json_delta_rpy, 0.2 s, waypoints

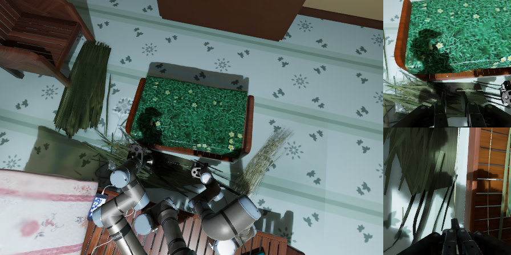R 423 -48 155, 26 2 -96, 96 11 26, 2. L 370 301 625, 48 1 -88, 0 -100 -1, 28. Camera 238 12 1696, 30 8 -95, 24 -97 0

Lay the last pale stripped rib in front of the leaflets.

{"right": {"position": {"x": 78.7, "y": 75.5, "z": -45.5}, "rotation": {"roll": 0.3, "pitch": -6.4, "yaw": 0.0}, "grip": 0.00}, "left": {"rotation": {"roll": 0.1, "pitch": -0.1, "yaw": 0.0}, "grip": 0.33}}
